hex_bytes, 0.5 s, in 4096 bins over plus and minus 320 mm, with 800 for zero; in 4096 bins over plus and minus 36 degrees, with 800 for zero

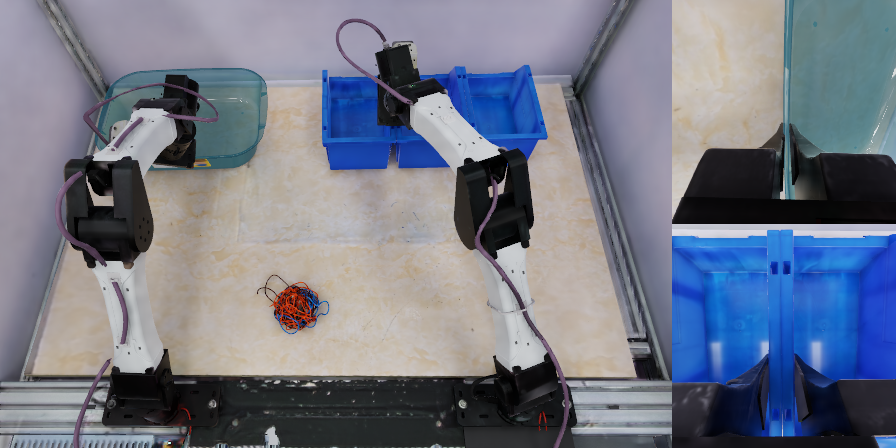R 97 856 741, -1 72 70, 100 0 1, 26. L -361 893 657, -48 84 27, 0 -31 95, 5. Camera 950, -3 87 49, 100 3 0

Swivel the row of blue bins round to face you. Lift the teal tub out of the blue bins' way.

6F784A7129B983063BFFF8068068037FD81A7FCFFF
